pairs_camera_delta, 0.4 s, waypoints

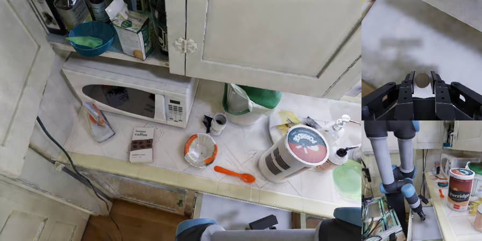R 282 433 914, -12 17 98, 95 -28 16, 25. Camera 883, 0 -48 -88

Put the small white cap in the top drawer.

position x=+2 y=+8 z=+27 rotation rx=+0.1 ry=+0.1 rz=+0.0 grip=-25
